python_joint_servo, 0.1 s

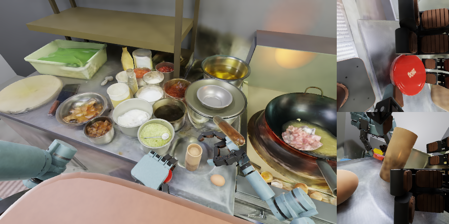R joints 123 -83 -120 -51 -31 -31 113, 407 -29 102, -54 77 -33, -84 -50 22, 87, tips -75 -60 117, -97 -158 118, -75 -174 114, -14 -81 60, 6 -92 53. L joints -113 -83 12 96 70 -84 90, 301 106 24, 6 -4 -100, 100 7 5, 53, tips -68 74 107, -82 140 115, -59 151 113, -12 83 62, 8 92 52. Torso joints 145. Base. Head 18 46. Camera 57 17 671, 66 21 -72, 31 -95 0
right.servo_j([2.154, -1.446, -2.097, -0.890, -0.549, -0.547, 1.981])
right.gripper.move(0.087)
right.move_thumb(-0.075, -0.060, 0.117)
right.move_index(-0.097, -0.158, 0.118)
right.move_middle(-0.075, -0.174, 0.114)
right.move_ring(-0.014, -0.081, 0.060)
right.move_little(0.006, -0.092, 0.053)
left.servo_j([-1.964, -1.446, 0.218, 1.680, 1.217, -1.471, 1.570])
left.gripper.move(0.053)
left.move_thumb(-0.068, 0.074, 0.107)
left.move_index(-0.082, 0.140, 0.115)
left.move_middle(-0.059, 0.151, 0.113)
left.move_ring(-0.012, 0.083, 0.062)
left.move_little(0.008, 0.092, 0.052)
torso.move(0.145)
base.move(0.000, 0.000, 0.000)
head.move(0.312, 0.802)

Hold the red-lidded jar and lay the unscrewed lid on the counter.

right.gripper.move(0.092)
right.move_ring(-0.014, -0.080, 0.059)
left.servo_j([-1.952, -1.452, 0.221, 1.641, 1.230, -1.464, 1.545])
left.gripper.move(0.046)
left.move_thumb(-0.069, 0.074, 0.107)
left.move_little(0.008, 0.091, 0.052)
head.move(0.311, 0.803)
